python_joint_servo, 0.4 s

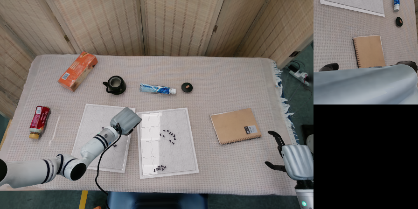R joints 2 -67 5 -88 -88 86 -5, 332 -424 196, 49 42 -77, 85 -5 52, 103, tips -17 69 145, -20 159 147, -29 79 93, -42 84 75, -56 85 63. L joints -68 -77 -1 -92 46 41 35, 450 90 108, -12 -22 -97, 78 -62 5, 7, tips 5 100 110, 25 112 140, 24 81 82, 39 86 72, 57 83 68. Camera 208 -20 875, 42 1 -91, -2 -100 -2
right.servo_j([0.036, -1.175, 0.081, -1.542, -1.539, 1.497, -0.090])
right.gripper.move(0.103)
right.move_thumb(-0.017, 0.069, 0.145)
right.move_index(-0.020, 0.159, 0.147)
right.move_middle(-0.029, 0.079, 0.093)
right.move_ring(-0.042, 0.084, 0.075)
right.move_little(-0.056, 0.085, 0.063)
left.servo_j([-1.189, -1.351, -0.014, -1.612, 0.804, 0.724, 0.608])
left.gripper.move(0.007)
left.move_thumb(0.005, 0.100, 0.110)
left.move_index(0.025, 0.112, 0.140)
left.move_middle(0.024, 0.081, 0.082)
left.move_ring(0.039, 0.086, 0.072)
left.move_little(0.057, 0.083, 0.068)

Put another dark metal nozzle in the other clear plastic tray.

left.servo_j([-1.326, -1.477, -0.012, -1.611, 0.591, 0.800, 0.747])
left.gripper.move(0.001)
